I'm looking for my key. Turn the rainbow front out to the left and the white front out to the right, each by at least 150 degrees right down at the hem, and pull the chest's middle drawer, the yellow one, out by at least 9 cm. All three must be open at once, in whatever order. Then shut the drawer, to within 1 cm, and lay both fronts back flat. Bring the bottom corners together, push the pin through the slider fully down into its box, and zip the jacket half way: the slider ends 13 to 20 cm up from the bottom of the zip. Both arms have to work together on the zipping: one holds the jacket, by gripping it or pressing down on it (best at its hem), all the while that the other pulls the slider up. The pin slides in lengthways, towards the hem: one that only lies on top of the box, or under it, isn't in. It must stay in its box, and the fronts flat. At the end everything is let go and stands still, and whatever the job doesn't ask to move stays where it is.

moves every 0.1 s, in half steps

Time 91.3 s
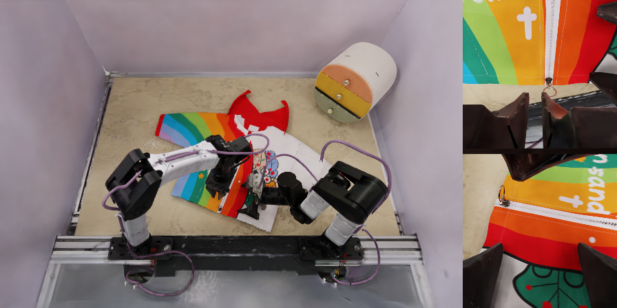C562 R505735332407533515515498599086 L487728331501600499593499462016

R514524493490504492500 L513488477
R514524493490504492500 L514488481
R514524493490504492500 L515490483
R514524493490504492500 L517490482
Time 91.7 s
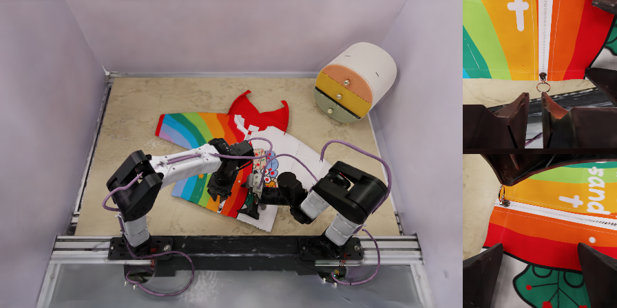C562 R505735332407533515515498599086 L489728328500600499593500464016

R514524493490504492500 L515490483
R514524493490504492500 L512490490
R514524493490504492500 L508490494
R514524493490504492500 L506490498
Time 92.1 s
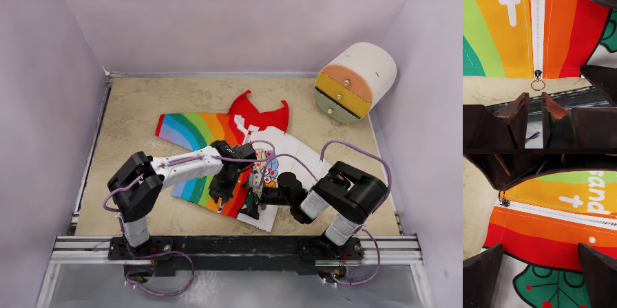C562 R505735332407533515515498599086 L490728327500600499593500464016

R514524493490504492500 L506490498
R514524493490504492500 L506490498
R514524493490504492500 L506490498
R514524493490504492500 L504492499
